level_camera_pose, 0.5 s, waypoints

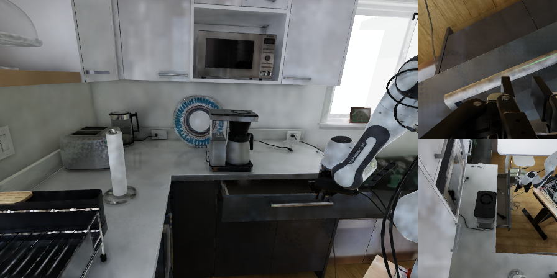R 560 547 859, 9 95 29, -93 -3 37, 22. Camera 716, 1 30 95, 100 -3 0
R640637465509595529407497537022

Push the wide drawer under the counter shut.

R638654461510595529406500534022
